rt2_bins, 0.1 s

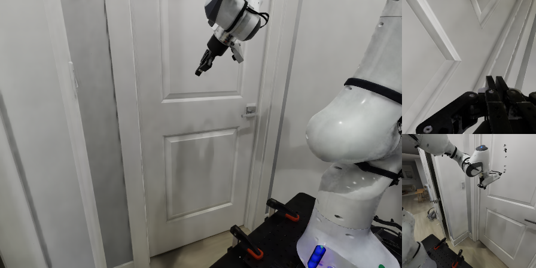R 629 -126 523, 63 12 -77, -64 64 -43, 8. Camera -64 513 587, 68 -65 -34, -68 -73 4

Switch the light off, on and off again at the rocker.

0 131 138 131 135 127 128 255
